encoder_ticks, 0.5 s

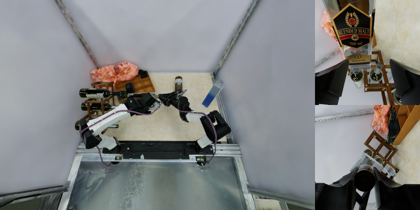R joints 29 90 33 54 -17 95, 342 -24 214, 70 71 -5, -12 5 -99, 28. L joints -54 83 79 -60 -34 40, 272 128 243, 66 3 -75, -75 -5 -66, 86. Camera -140 -20 973, 47 2 -88, 1 -100 -2
2380,3071,2428,2658,1857,3133,28,1436,2997,2949,1362,1659,2507,86

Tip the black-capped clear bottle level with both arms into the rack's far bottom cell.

2381,3068,2429,2646,1858,3126,0,1427,2974,2946,1361,1628,2494,87
